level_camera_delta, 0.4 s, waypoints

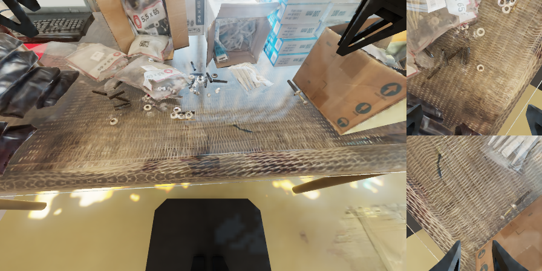R 260 129 267, -17 98 10, 51 0 86, 30. L -264 83 261, 18 98 11, 49 1 -87, 99. Base. Camera 332, 0 86 50, 100 0 0

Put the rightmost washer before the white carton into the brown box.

R397549593502470504499 L500500500500500500500 B500500500
